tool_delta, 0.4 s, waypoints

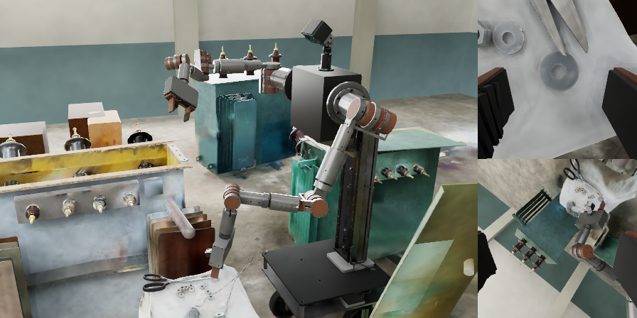R -240 454 1772, -4 64 -77, 68 58 45, 72. L -78 935 1398, -20 98 5, 24 0 97, 53. Camera 978, 0 34 94, 100 0 0

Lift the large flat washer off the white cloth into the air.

R495488499502501506500 L500500500500500500501
